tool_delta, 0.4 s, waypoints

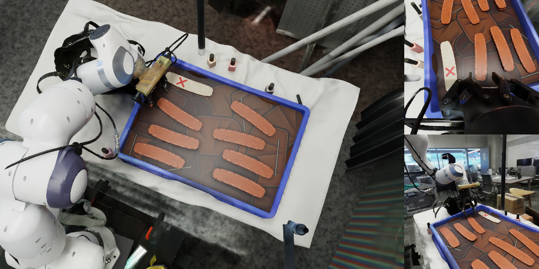R -149 1167 397, 40 87 -28, -56 -1 -83, 62. Camera 1272, 0 97 22, 100 0 0

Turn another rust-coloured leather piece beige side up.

R485499526502501501499
